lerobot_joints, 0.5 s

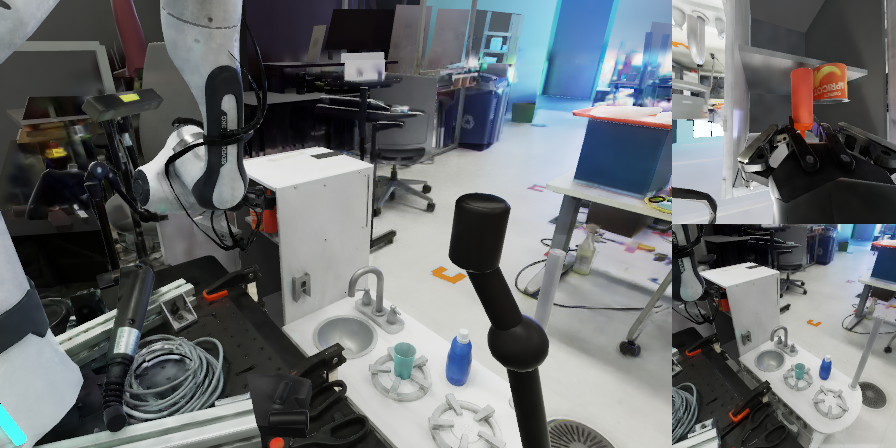R joints 10 46 32 -128 -158 115 152, 511 408 314, 87 32 -36, -35 94 -2, 33. Camera 126 -460 677, 51 75 -42, 83 -56 0
{"j1.pos": 10.3, "j2.pos": 45.5, "j3.pos": 31.8, "j4.pos": -128.0, "j5.pos": -157.9, "j6.pos": 115.1, "j7.pos": 151.8, "grip.pos": 38}

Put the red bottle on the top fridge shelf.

{"j1.pos": 10.5, "j2.pos": 50.4, "j3.pos": 31.0, "j4.pos": -123.5, "j5.pos": -159.9, "j6.pos": 112.3, "j7.pos": 152.2, "grip.pos": 0}
